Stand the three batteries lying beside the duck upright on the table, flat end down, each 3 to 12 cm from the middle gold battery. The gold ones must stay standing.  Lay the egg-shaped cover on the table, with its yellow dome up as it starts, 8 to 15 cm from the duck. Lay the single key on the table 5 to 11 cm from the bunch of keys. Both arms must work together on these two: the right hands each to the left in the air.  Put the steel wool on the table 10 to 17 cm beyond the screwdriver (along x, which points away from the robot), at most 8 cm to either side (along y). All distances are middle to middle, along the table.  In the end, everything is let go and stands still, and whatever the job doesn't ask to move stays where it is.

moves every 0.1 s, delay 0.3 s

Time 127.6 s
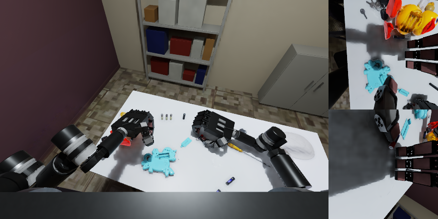C551 R550681351413533462462504592036e635648260 L480657332590543507536434433076e384643281 E500550

hold
hold
hold
hold
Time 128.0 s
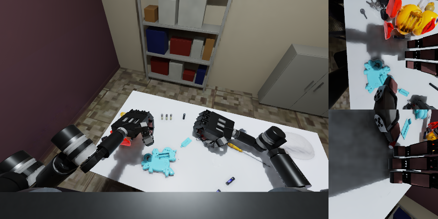C551 R550681352414532462461505592015e635648260 L480657332590543507536434433076e384643281 E500550

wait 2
R500490500501500499500
R499480500
R495484504508496495500
R491489508515493491500
R488491510519491489500
R486495511521490487500
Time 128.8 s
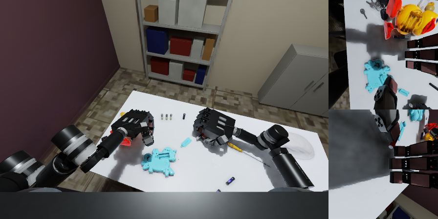C551 R550676352415536461460503592015e636648260 L480657332590543507536434433076e384643281 E500550

R485495511520490487500
R485495511520490487500
R486495512521490487500
R486494511521490487500
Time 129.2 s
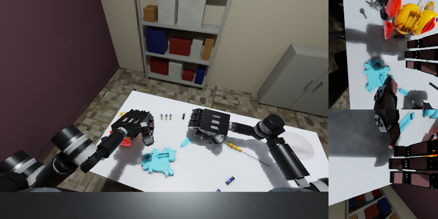C550 R545674358430561465446486583015e636645272 L480657334590543507536434434076e385643282 E500550

R486495510520490487500
R485496511520490487500
R485495511521490487500
R486495510521490487500
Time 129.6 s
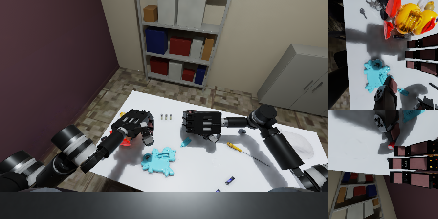C550 R539672363449584479430474566015e634641282 L480657334590543507536434434076e385643282 E500550

R485495510520490486500
R485495511520490486500
R486496511520490487500
R486497510520490488500
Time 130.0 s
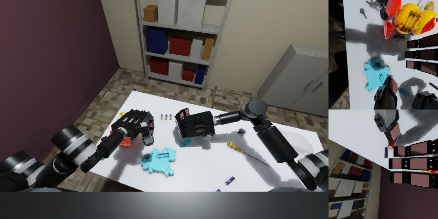C550 R532670368470595503415472545015e630637290 L480657334590543507536434434076e385643282 E500550

R491505510513493492500
R496514510506497496500
R498515508503499498500
R500514505
